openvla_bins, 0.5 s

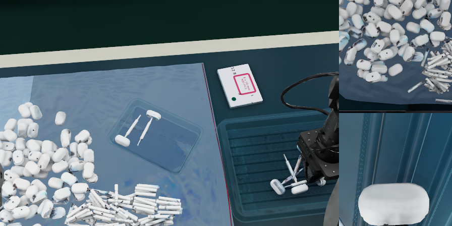R 280 127 830, -8 66 74, 29 73 -62, 5. L -260 82 524, -4 7 100, 100 -8 4, 94. Camera 805, 0 -51 -86

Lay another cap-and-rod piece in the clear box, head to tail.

109 98 93 135 122 114 0 128 128 128 128 128 128 255
